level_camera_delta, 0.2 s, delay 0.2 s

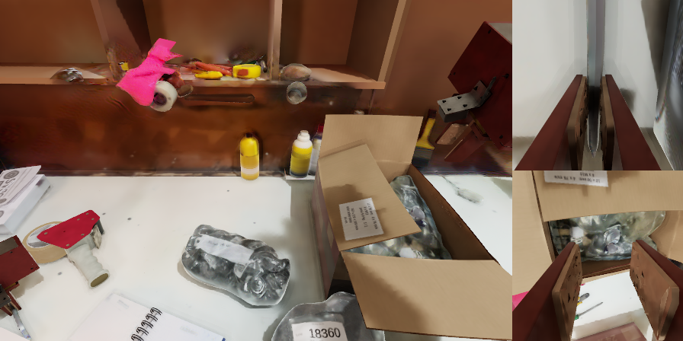R 291 161 322, 2 94 35, 7 -35 94, 27. L -514 523 279, 0 100 0, -61 0 -80, 6. Base. Camera 535, 0 54 84, 100 -1 0

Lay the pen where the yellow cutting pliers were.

R500500500500500500499 L500500500500500500494 B500500502
